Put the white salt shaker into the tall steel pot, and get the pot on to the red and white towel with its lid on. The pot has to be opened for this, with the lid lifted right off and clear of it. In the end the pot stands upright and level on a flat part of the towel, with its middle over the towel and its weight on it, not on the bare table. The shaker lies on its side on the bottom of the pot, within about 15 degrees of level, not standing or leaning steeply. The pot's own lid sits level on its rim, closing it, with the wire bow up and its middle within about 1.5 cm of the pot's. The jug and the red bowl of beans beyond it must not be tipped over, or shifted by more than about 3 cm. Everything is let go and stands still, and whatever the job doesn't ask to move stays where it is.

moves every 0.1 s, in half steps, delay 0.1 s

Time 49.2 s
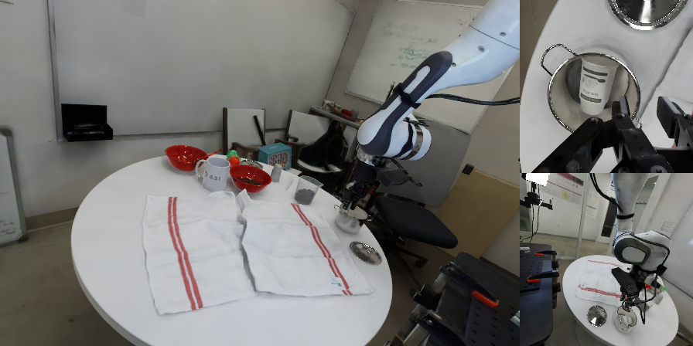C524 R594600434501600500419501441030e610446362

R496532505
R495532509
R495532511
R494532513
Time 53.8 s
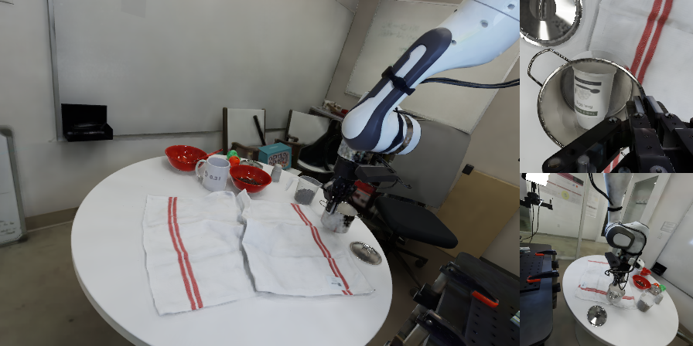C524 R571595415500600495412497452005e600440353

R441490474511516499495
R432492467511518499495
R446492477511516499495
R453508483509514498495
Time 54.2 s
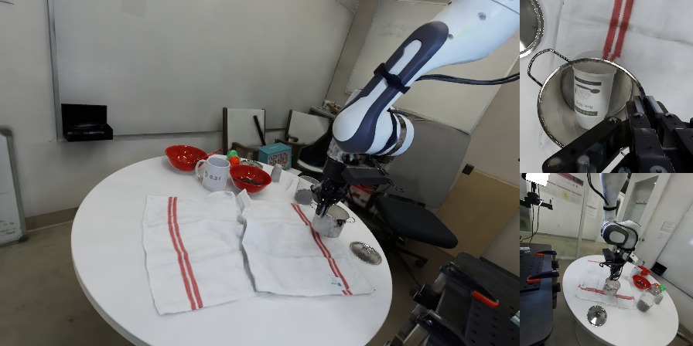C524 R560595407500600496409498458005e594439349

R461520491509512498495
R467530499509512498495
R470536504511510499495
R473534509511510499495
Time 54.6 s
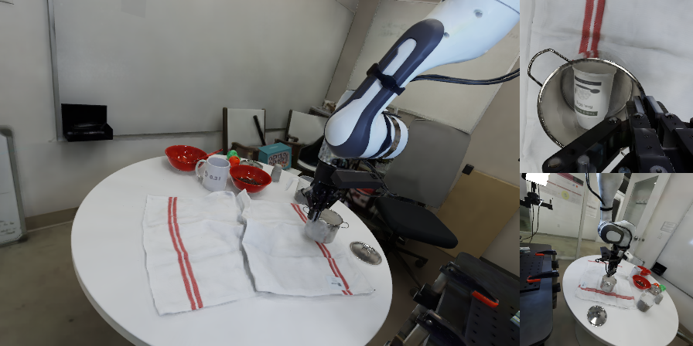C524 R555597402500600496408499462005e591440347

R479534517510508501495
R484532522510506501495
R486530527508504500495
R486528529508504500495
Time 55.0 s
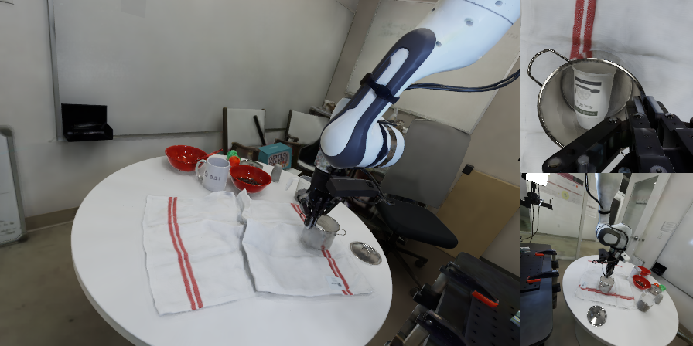C524 R555601400501600496407499463005e588442348

R483528531508504500495
R483528531510504503495
R483526531510504503495
R482522528508504502495
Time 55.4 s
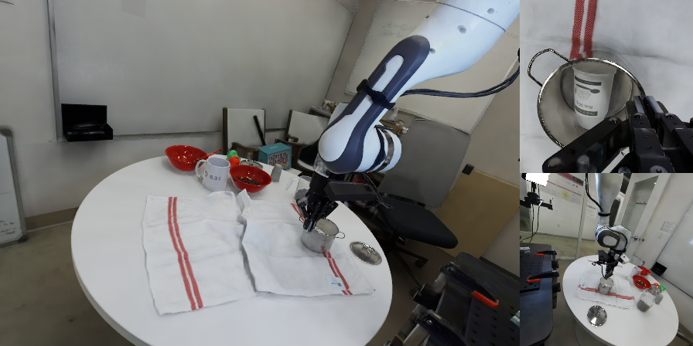C524 R555603400501600496407500463005e587444348

R482516528508504502495
R480510528508504502495
R482508528508504502495
R482508526508504502495
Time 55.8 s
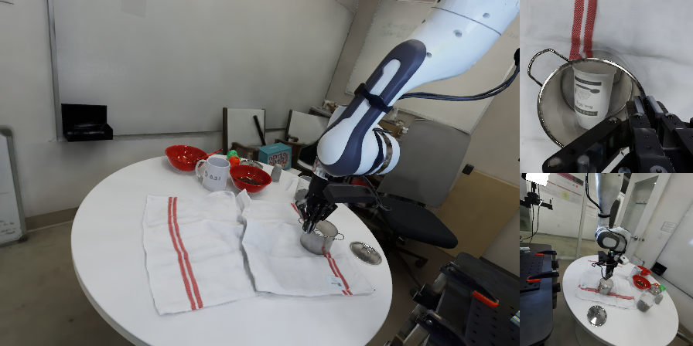C524 R555605401501600496407500463005e587445349

R482508526508504502495
R486508521506502502523
R490508514504502501523
R494506507502500499521
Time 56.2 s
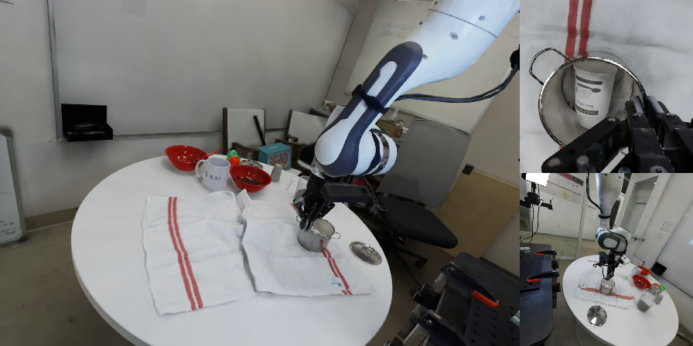C524 R553605403500600499407499464011e586446350

R498504501502500499512
hold
R504500499
R508498502
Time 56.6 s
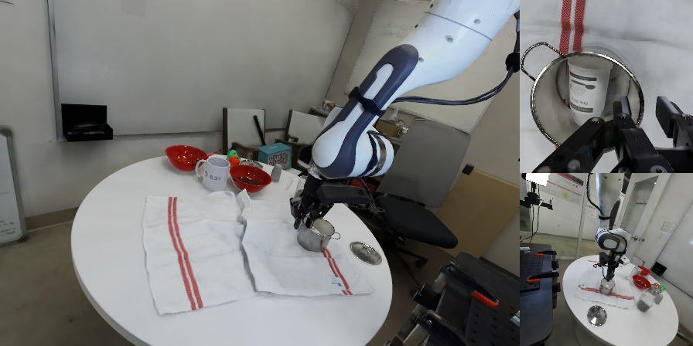C524 R552606404500600500406500465028e585448350

R508498502
R506498500
R502498499
R501498496
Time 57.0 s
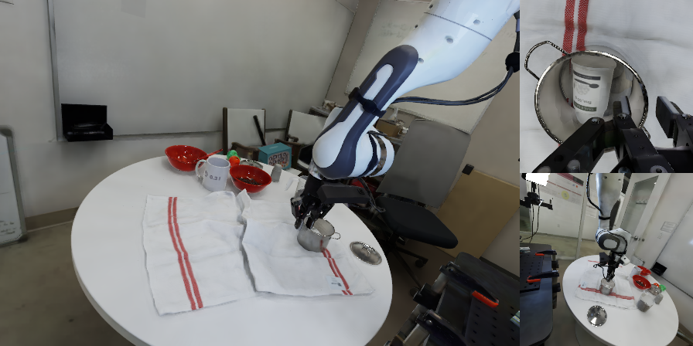C524 R552606404500600500406500465028e585448350

R501498496
R501498496
R502498499
R502498499
R502498499
R502498499
R503498497
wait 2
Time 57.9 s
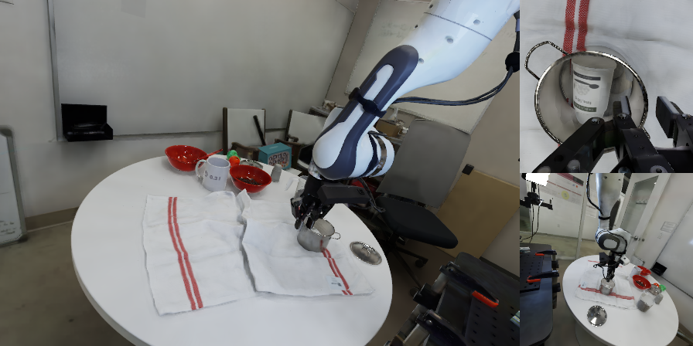C524 R553606404501600500407501464028e585448350

hold
hold
hold
hold
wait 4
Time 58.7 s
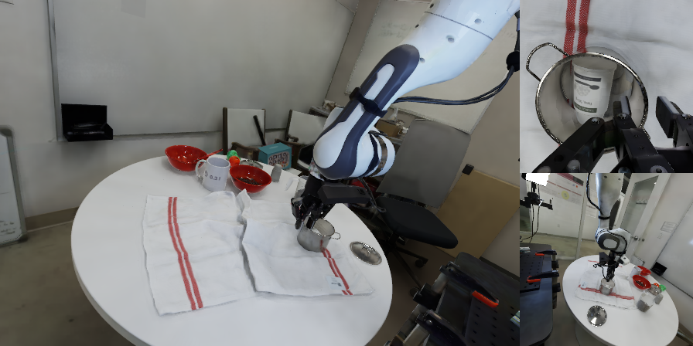C524 R553606404501600500406500465028e585447349

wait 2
R499478502
R499454502
R531438502
R564430501
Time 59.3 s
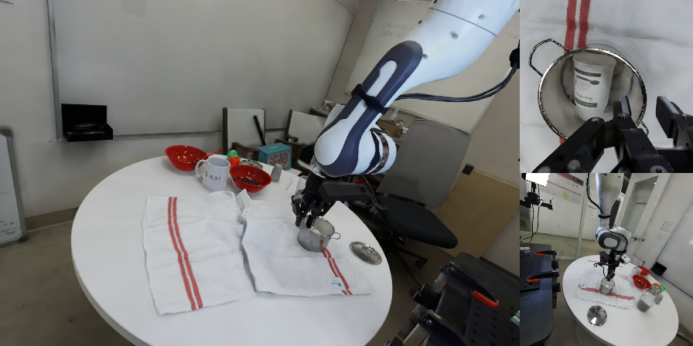C524 R553603405500600501406500465028e587445349

R590448497
R604468497
R604484499496496501500
R601494503
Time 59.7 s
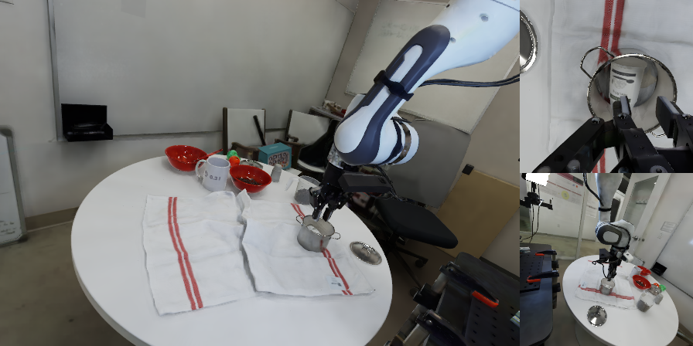C524 R567596406501600501406501467028e594438348

R594498505
R586498503
R584498504
R583496506
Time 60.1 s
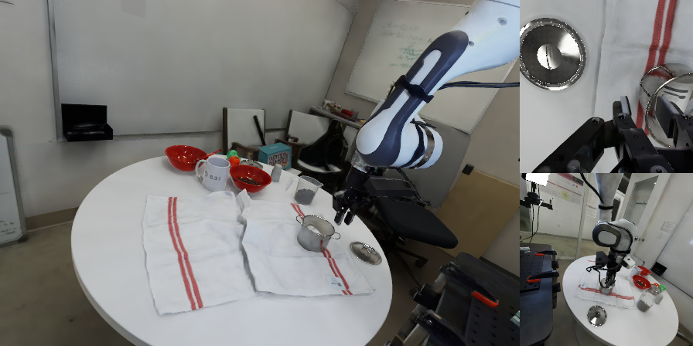C524 R583596407501600500406501467028e602436350

R583496508
R585498509
R587502509
R584504510
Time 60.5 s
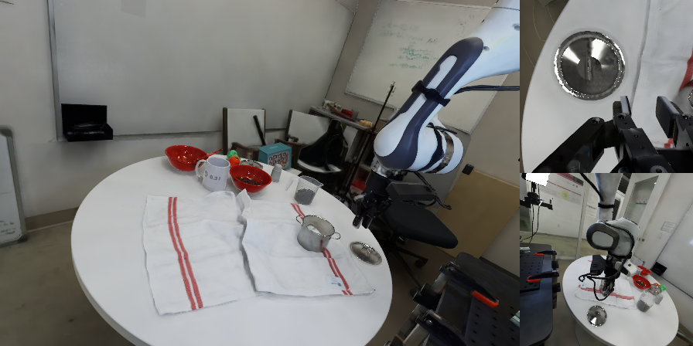C524 R597596408501600500406501467028e609435352

R566524510
R544538508
R525548507
R514554508
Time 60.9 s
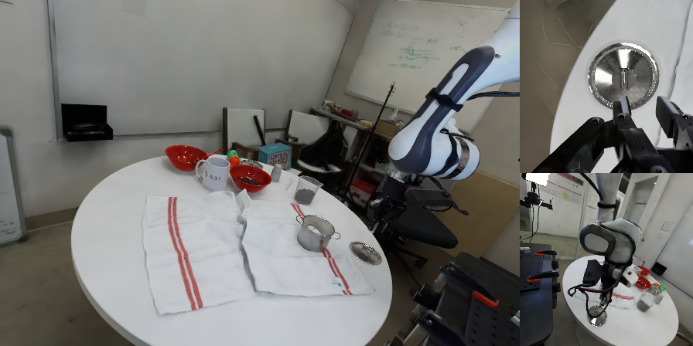C524 R607598408501600500406500467028e614436355

R510552509
R505548514
R501542519
R497538520
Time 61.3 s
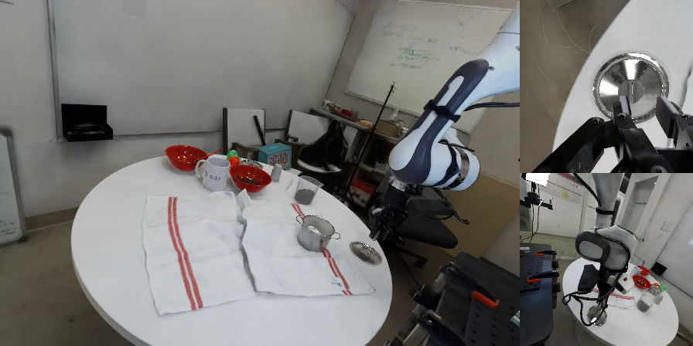C524 R609603406501600499406500466028e615439358

R496538522
R495538519
R497538520
R497532520
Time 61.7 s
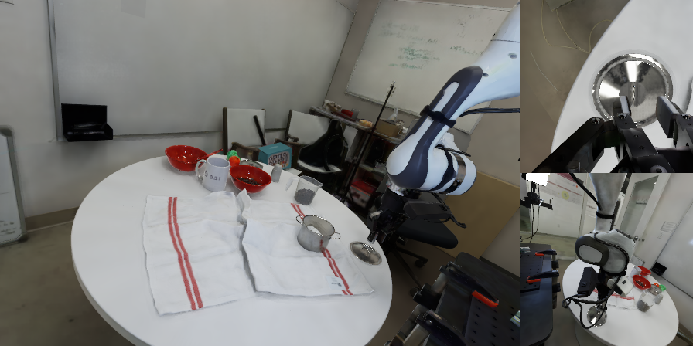C524 R609606407501600499406500466028e615442360

R497526520
R497522518
R497518518
R498516514
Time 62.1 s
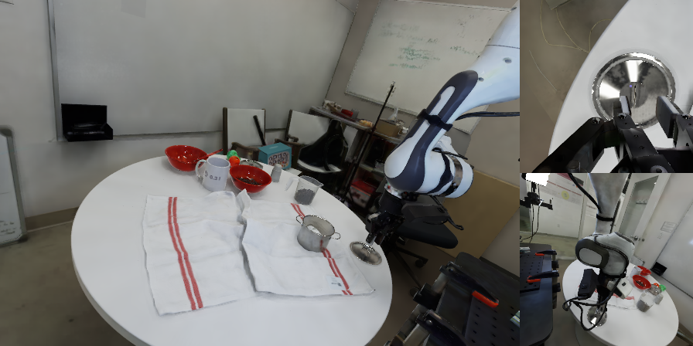C524 R608608407500600500406500465028e615443362

R499512510
R498506506
hold
hold
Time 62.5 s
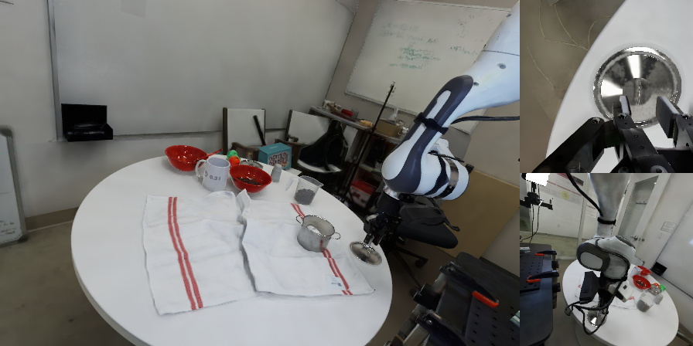C524 R608610409500600500407500464028e616445363

R499496498
R501496496
R501496496
R501496496
R501496496
R501496496
R501496496
R501496496
R501496496
